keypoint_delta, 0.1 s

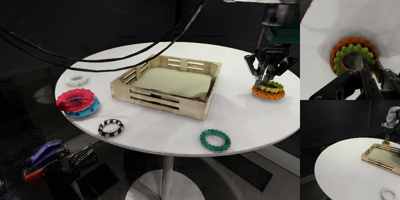R 336 252 496, 0 100 -1, -99 1 14, 14. Camera 288, -1 52 85, 100 2 0

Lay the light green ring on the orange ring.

R498497502485500502512499498
